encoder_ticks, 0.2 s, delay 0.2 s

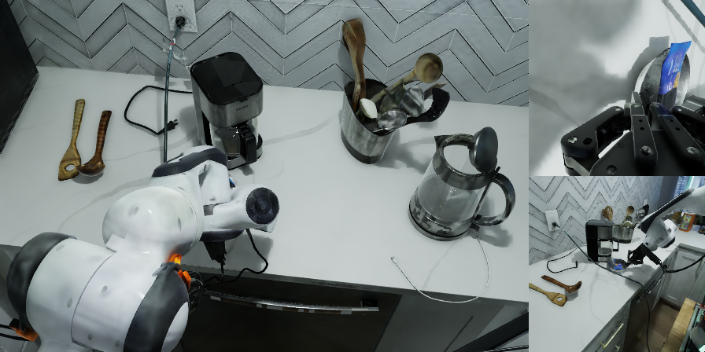R joints 32 -9 -44 -147 61 153 -18, 514 -56 32, 47 40 -78, 59 51 62, 6. Camera -186 -279 1090, 61 10 -79, 16 -99 0
2407,1949,1543,381,2744,3786,1843,6

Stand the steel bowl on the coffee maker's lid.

2410,1971,1541,394,2760,3778,1840,0
